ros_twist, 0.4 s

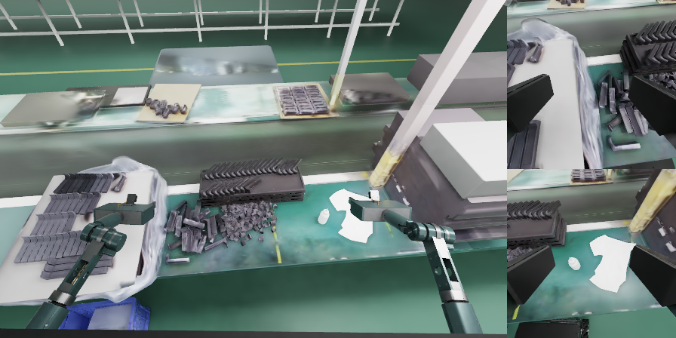R 606 -400 269, 76 2 -65, 1 -100 -1, 80. L 592 409 247, 73 0 -68, -2 -100 -3, 80. Base. Camera 109 2 1003, 66 0 -75, 1 -100 1

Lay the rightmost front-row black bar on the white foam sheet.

right_twist: {linear: {x: 0.000, y: 0.000, z: 0.000}, angular: {x: 0.00, y: 0.00, z: 0.00}}
right_gripper: {position: 0.080}
left_twist: {linear: {x: 0.000, y: 0.000, z: 0.000}, angular: {x: 0.00, y: 0.00, z: 0.00}}
left_gripper: {position: 0.080}
cmd_vel: {linear: {x: 0.051, y: -0.002}, angular: {z: -0.013}}
